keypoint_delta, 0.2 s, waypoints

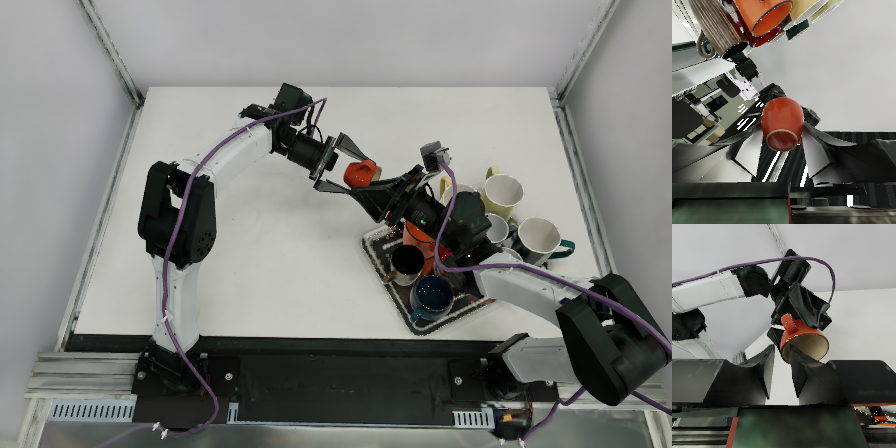R 34 703 470, -77 -13 63, 48 52 70, 27. L 34 715 502, 89 30 -34, 45 -47 76, 61. Camera 940, -2 87 49, 100 2 0

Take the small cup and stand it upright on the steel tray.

R501495504517511521491482483 L499499500481522470519483533
